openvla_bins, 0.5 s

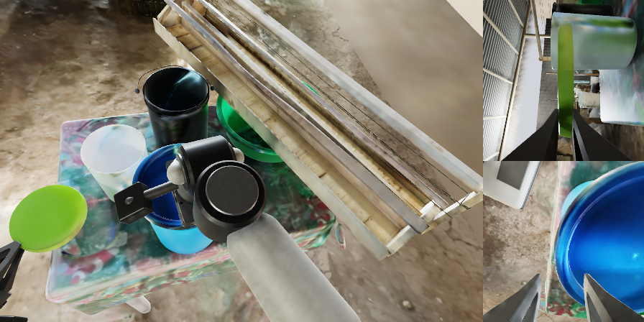R -77 82 486, -15 54 83, -38 -81 45, 37. L -415 162 530, 47 -73 50, -6 53 84, 12. Base. Camera 711, 11 -55 -83

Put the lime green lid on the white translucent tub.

170 130 116 151 122 135 143 154 80 118 132 128 130 0 128 128 128
